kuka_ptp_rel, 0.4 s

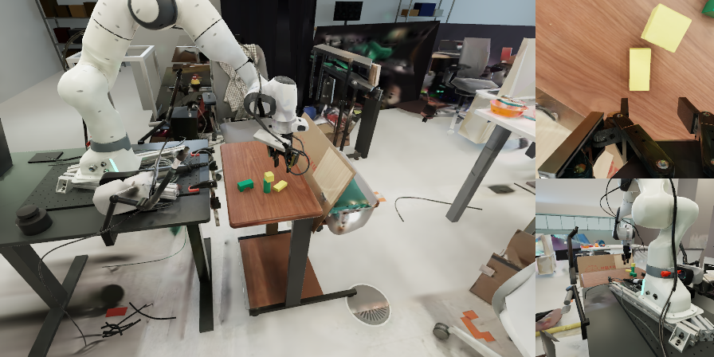R joints 1 37 -9 -108 11 146 -57, 633 -84 84, 2 2 -100, -66 75 0, 57. Camera 433 -955 668, 13 80 -58, 99 -15 1

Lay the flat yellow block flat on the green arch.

PTP_REL {A1 -0.63, A2 0.69, A3 0.28, A4 1.12, A5 0.01, A6 -0.45, A7 -0.84}
GRIP(57.6)
